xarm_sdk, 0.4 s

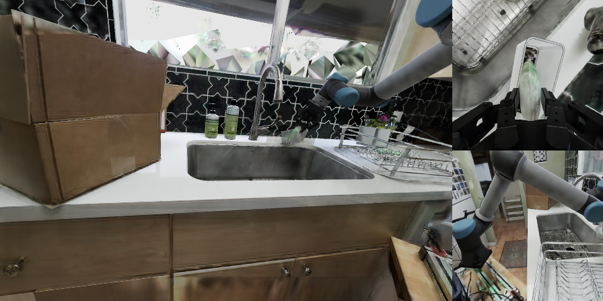R 783 189 342, 32 31 -90, 48 76 43, 31. Camera -173 650 511, 94 -7 -33, -4 -99 10
arm.set_servo_cartesian([782.8, 189.2, 341.6, 154.4, 5.3, 145.0])
arm.set_gripper_position(311)

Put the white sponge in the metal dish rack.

arm.set_servo_cartesian([773.0, 179.6, 369.1, 154.4, 5.2, 144.8])
arm.set_gripper_position(1)
